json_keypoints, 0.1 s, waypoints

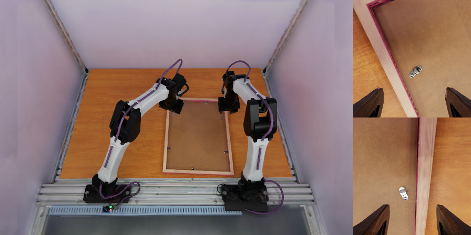R 404 -262 60, -2 -1 -100, -4 -100 1, 46. L 411 19 70, 15 -8 -98, -38 -92 1, 63. Camera -163 4 967, 51 -1 -86, 0 -100 1
{"right": {"points": [405.8, -260.4, 180.4, 405.1, -229.1, 59.9, 402.5, -294.8, 60.8]}, "left": {"points": [392.8, 28.6, 188.2, 395.6, -19.0, 70.6, 427.3, 57.5, 69.5]}}

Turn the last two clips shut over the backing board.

{"right": {"points": [406.3, -260.0, 180.3, 404.9, -228.0, 59.9, 402.5, -294.9, 60.8]}, "left": {"points": [413.6, 38.4, 177.1, 410.6, -8.1, 58.9, 444.4, 68.4, 57.5]}}
